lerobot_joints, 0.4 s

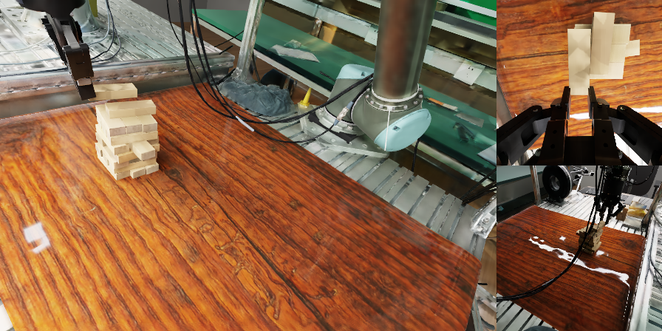R joints -27 -62 63 -80 -93 -196, 597 -196 144, -16 3 -99, 18 98 0, 24. Camera 757 244 371, -66 -45 -60, -67 71 21
{"j1.pos": -26.8, "j2.pos": -62.3, "j3.pos": 63.1, "j4.pos": -80.4, "j5.pos": -93.0, "j6.pos": -196.5, "grip.pos": 27}

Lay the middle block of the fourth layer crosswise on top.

{"j1.pos": -27.4, "j2.pos": -63.5, "j3.pos": 65.6, "j4.pos": -81.8, "j5.pos": -93.1, "j6.pos": -196.9, "grip.pos": 27}
